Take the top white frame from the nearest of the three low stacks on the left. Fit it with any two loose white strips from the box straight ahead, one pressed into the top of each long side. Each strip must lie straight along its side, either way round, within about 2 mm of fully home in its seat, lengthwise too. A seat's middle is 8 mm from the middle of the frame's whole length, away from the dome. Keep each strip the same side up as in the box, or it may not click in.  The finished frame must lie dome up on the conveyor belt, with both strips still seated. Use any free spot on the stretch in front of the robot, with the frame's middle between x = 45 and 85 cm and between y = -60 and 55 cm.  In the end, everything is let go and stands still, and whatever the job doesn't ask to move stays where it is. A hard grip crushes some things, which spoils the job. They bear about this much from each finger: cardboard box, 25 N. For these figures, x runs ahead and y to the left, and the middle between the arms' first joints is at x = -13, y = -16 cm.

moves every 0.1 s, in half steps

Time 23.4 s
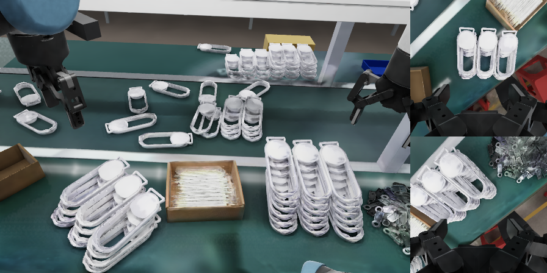C540 R584584353498600498571500430085 L439579357501600499573499432085

L508512498
L532542491503500501500
L561584479506500499500
L582622462510500497500
L590648444510498494500
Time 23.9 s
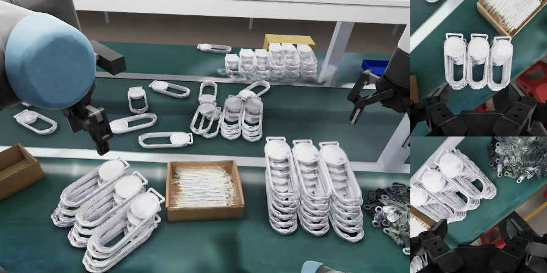C540 R584584353498600498571500430085 L451595353502600503573501432085

L585662431510498494500
L572660424508498493500
L553642428507500492500
L534614439505500493500
L516576459
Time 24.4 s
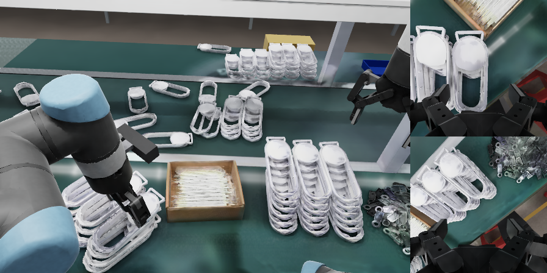C540 R584584353498600498571500430085 L464625339508599509574500432085

L505536481
L499510494
hold
L497502499
hold
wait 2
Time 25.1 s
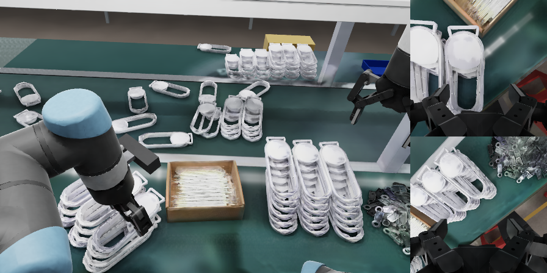C540 R584584353498600498571500430085 L465629336508599510574500432085

L501512497500500500460
L503524498500500500460
L505532497500500500460
L505532497500500500460
L505528497500500500465
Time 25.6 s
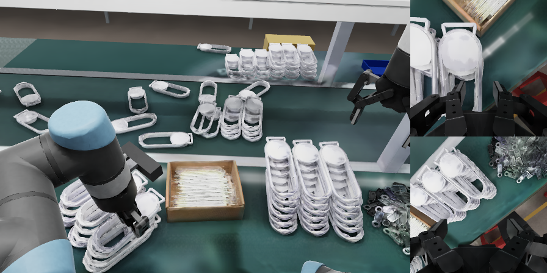C540 R584584353498600498571500430085 L466634336509599510574500432034

L502526499500500500475
L500520500498500501490
L499518498
L499512498
L499508498
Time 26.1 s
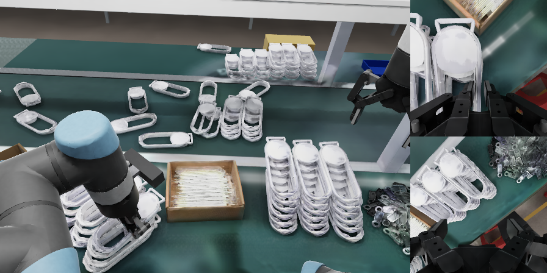C540 R584584353498600498571500430085 L466638336508599509574500432016

L497504499500500500484
L499502498500500500484
L500502500500500500486
L500502500500500500494
L500502500500500500494
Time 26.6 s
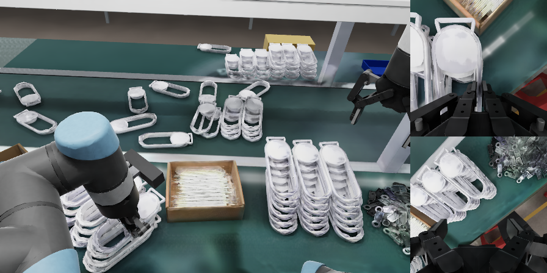C540 R584584353498600498571500430085 L466639336509599509574500432007

L499500498500500500494
L497490499
L497478499
L500468500
L503466501
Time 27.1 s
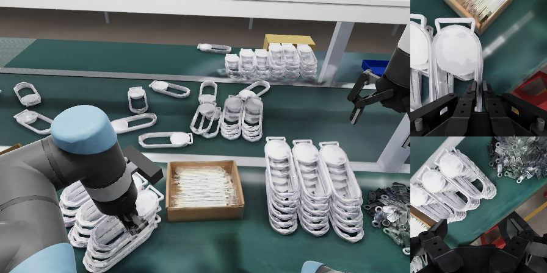C540 R584584353498600498571500430085 L466635335508599509574500432007

L503474501
L512478500
L521480497
L528476496
L519484496
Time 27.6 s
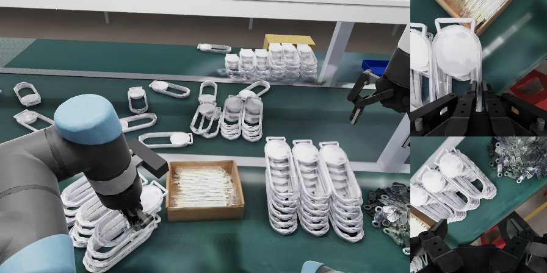C540 R584584353498600498571500430085 L468631335508599509574500432007

L520484498
L523482496
L529478495
L519484496
L509492499
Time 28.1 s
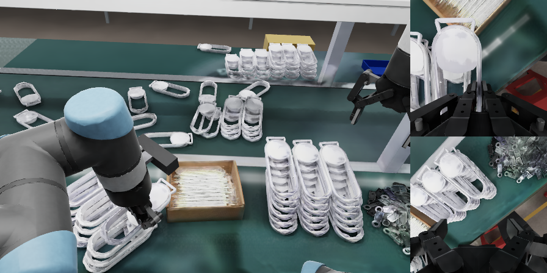C540 R584584353498600498571500430085 L473627334508599509574500432007

L503496501
L503496501
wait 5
L510502501500504500494
L537506500499518503494
L574516497497538506494
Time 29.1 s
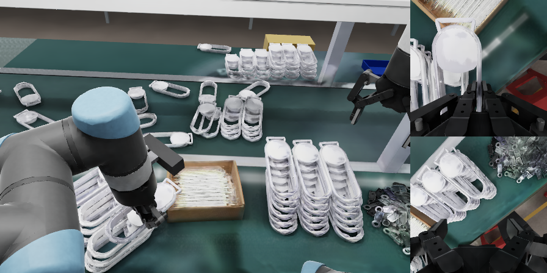C540 R584584353498600498571500430085 L477628334508599509569501428007

L610530490496554509494
L633548483494566510494
L641564472494570510494
L636576464494570510494
L618580457494562510494
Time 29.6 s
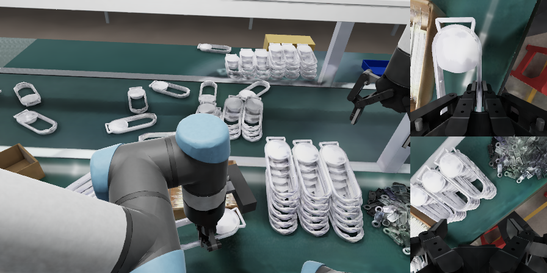C540 R584584353498600498571500430085 L506640329503600502525501403007

L593572461495550507494
L557550472496532505494
L525522488498516501494
L507506496
hold
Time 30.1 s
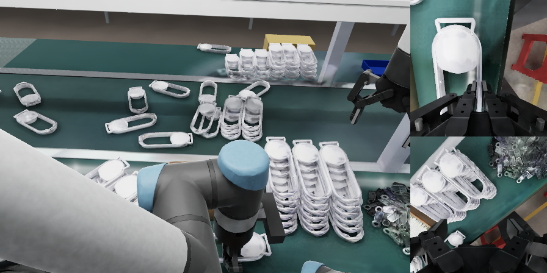C540 R584584353498600498571500430085 L516648325500600500505500400007

hold
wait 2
L500512500503500501494
L500524500504500500494
L499522498
L497516499
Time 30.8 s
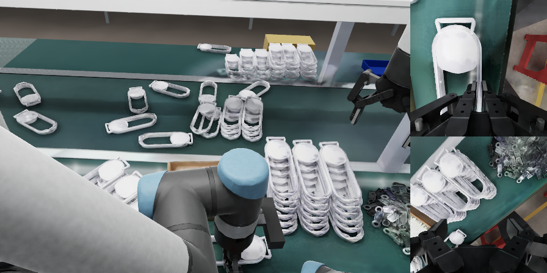C540 R584584353498600498571500430085 L517651324501600502505502400007

L497514499
L498514501
L498510501
L497504499
L497502499
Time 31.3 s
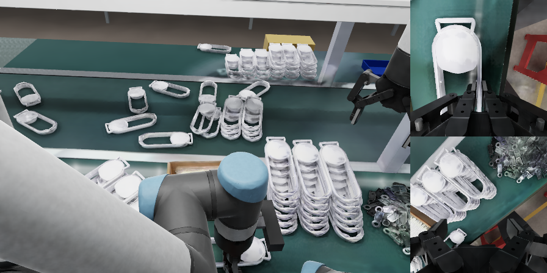C540 R584584353498600498571500430085 L517653324500600502505502400007

L496502500500500500514
L497502502500500500510
L498502501500500500510
hold
L500490500
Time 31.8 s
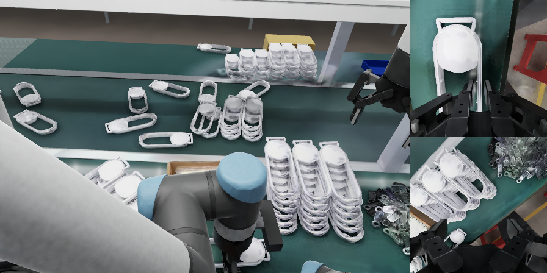C540 R584584353498600498571500430085 L516653324500600502505502400017

L500478500
L500468500
L503466501
L503466501
L503474501
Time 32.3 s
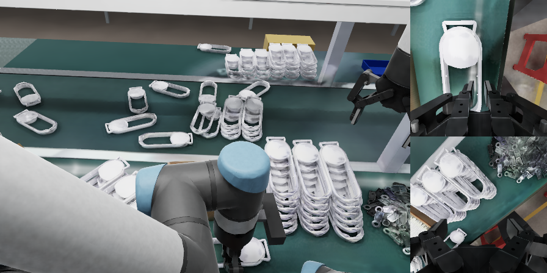C540 R584584353498600498571500430085 L516647324500600502505502400017

L503474501
L503472501
L503464501
L503474501
L503474501500500500492
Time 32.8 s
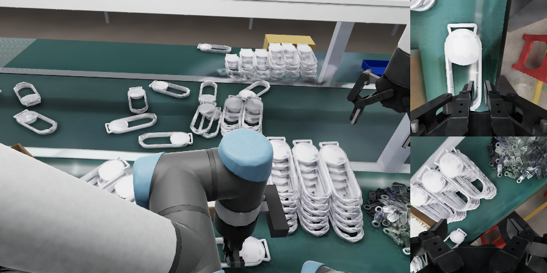C540 R584584353498600498571500430085 L516641324500600502505502400016

L502472499497500499492
L502464499496500500493
L503474501
L503486501
L501494502
